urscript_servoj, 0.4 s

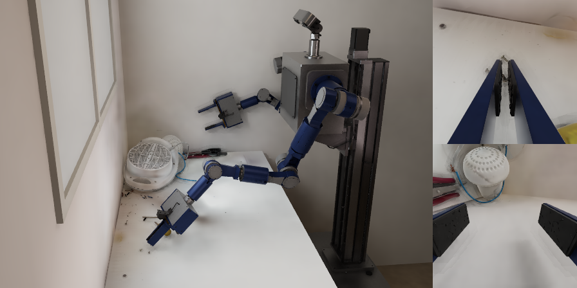R joints 79 -100 -70 -132 -158 -54 62, 394 -404 186, 94 -1 -35, 35 3 94, 86. L joints -107 -110 85 -88 28 58 -11, 630 414 32, 69 17 -70, 24 -97 0, 6. Camera 557 1775 858, -10 -93 -34, -99 10 0
servoj([1.3734, -1.7513, -1.2222, -2.3110, -2.7627, -0.9343, 1.0825]) # right
rq_move(0) # right
servoj([-1.8627, -1.9116, 1.4759, -1.5304, 0.4949, 1.0038, -0.1902]) # left
rq_move(237) # left

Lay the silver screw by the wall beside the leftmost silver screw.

servoj([-1.8600, -1.9097, 1.4723, -1.5061, 0.5022, 0.9818, -0.2037]) # left
rq_move(255) # left
